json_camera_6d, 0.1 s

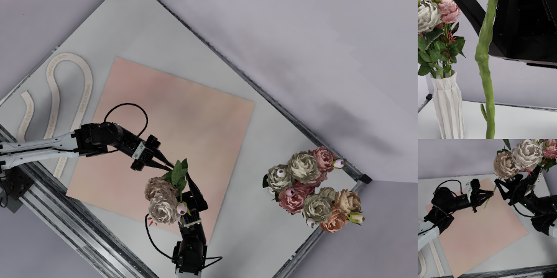R -75 91 910, -21 -91 -36, -94 29 -18, 45. L -99 78 1014, 86 51 -6, -51 86 -5, 5. Camera 1350, 0 -8 -100
{"right": {"position": [-0.075, 0.091, 0.910], "rotation": [-0.265, -0.304, 0.915, -0.941, 0.289, -0.176], "gripper": 0.045}, "left": {"position": [-0.099, 0.078, 1.014], "rotation": [-0.025, -0.068, -0.997, -0.509, 0.860, -0.046], "gripper": 0.005}}

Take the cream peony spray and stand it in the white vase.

{"right": {"position": [-0.075, 0.089, 0.915], "rotation": [-0.269, -0.288, 0.919, -0.940, 0.286, -0.186], "gripper": 0.041}, "left": {"position": [-0.099, 0.078, 1.014], "rotation": [-0.025, -0.067, -0.997, -0.510, 0.859, -0.045], "gripper": 0.000}}
